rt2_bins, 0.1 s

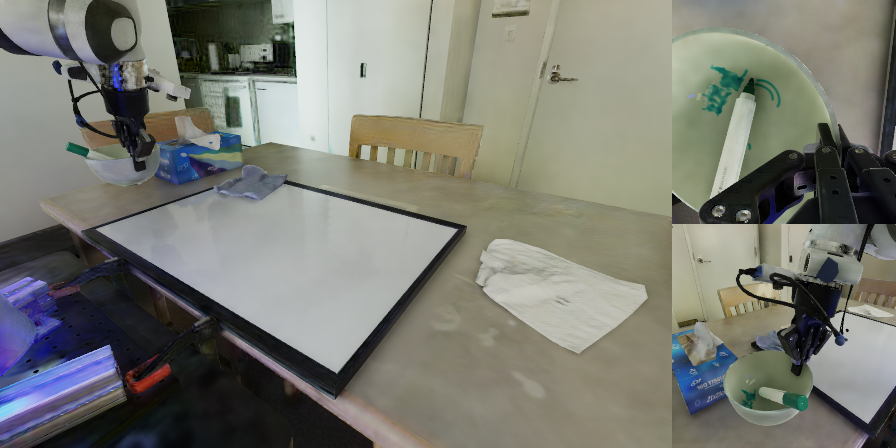R 361 318 98, 4 23 -97, -2 -97 -23, 6. Camera 38 -447 304, 72 53 -44, 59 -81 0

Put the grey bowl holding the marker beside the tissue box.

0 127 133 122 128 128 133 255
